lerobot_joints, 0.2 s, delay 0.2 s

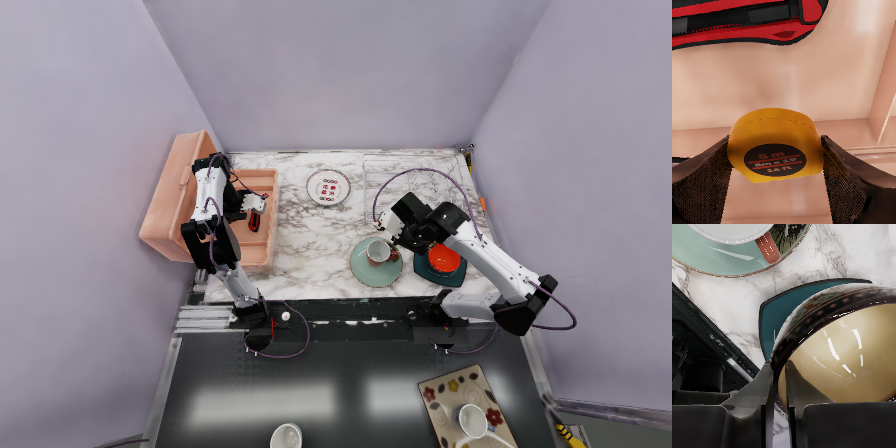R joints 41 69 74 -80 6 -23, 167 -198 200, 24 10 -96, 88 -45 18, 7. L joints 13 104 97 -84 6 108, 328 408 149, -1 -8 -100, -100 7 0, 62. Camera -167 41 950, 49 0 -87, -1 -100 0
{"right_j1.pos": 41.3, "right_j2.pos": 69.3, "right_j3.pos": 74.2, "right_j4.pos": -80.1, "right_j5.pos": 6.1, "right_j6.pos": -23.3, "right_grip.pos": 8, "left_j1.pos": 12.9, "left_j2.pos": 104.3, "left_j3.pos": 96.7, "left_j4.pos": -83.5, "left_j5.pos": 5.7, "left_j6.pos": 108.1, "left_grip.pos": 68}

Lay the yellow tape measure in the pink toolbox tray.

{"right_j1.pos": 41.3, "right_j2.pos": 69.3, "right_j3.pos": 74.2, "right_j4.pos": -80.1, "right_j5.pos": 6.1, "right_j6.pos": -23.3, "right_grip.pos": 0, "left_j1.pos": 13.8, "left_j2.pos": 104.6, "left_j3.pos": 89.0, "left_j4.pos": -76.1, "left_j5.pos": 5.6, "left_j6.pos": 110.1, "left_grip.pos": 55}
